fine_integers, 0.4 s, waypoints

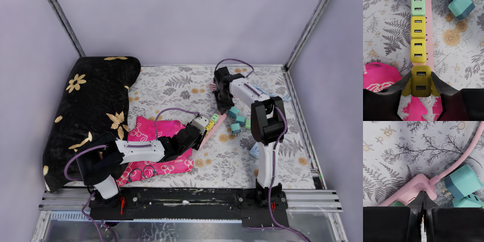R 412 -171 44, 24 4 -97, 18 -98 0, 0. L 257 -56 87, 68 -54 -50, -63 -78 0, 26. Camera -181 3 952, 51 2 -86, 1 -100 -2
41206,-17069,4352,-30857,-2828,-3819,0,25658,-5569,8745,23221,-8178,13483,2644

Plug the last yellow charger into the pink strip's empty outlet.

40420,-17072,3058,-30822,-2810,-3616,0,25950,-5353,8613,23239,-8055,13591,0
